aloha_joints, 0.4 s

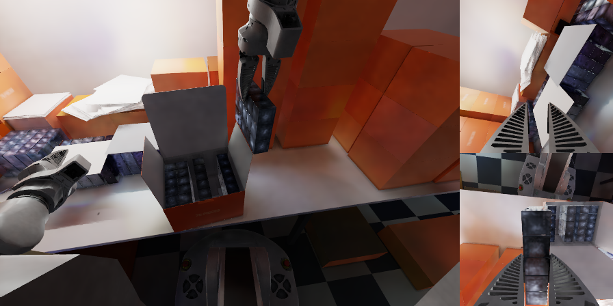R joints 72 -21 -130 -89 15 53 57, 347 -39 446, 19 5 -98, -25 97 0, 48. L joints 133 40 -29 -154 16 54 4, 270 503 284, 85 41 -34, -14 -44 -88, 36. Base. Head 0 44. Camera -116 25 682, 71 0 -70, 0 -100 -1
[2.329, 0.705, -0.502, -2.681, 0.279, 0.935, 0.070, 0.30, 1.250, -0.367, -2.273, -1.546, 0.257, 0.919, 0.988, 0.40, 0.000, 0.000, 0.000, 0.000, 0.773]

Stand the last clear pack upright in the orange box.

[2.329, 0.705, -0.502, -2.681, 0.279, 0.935, 0.070, 0.30, 1.249, -0.241, -2.234, -1.514, 0.350, 0.839, 1.015, 0.31, 0.000, 0.000, 0.000, 0.000, 0.772]
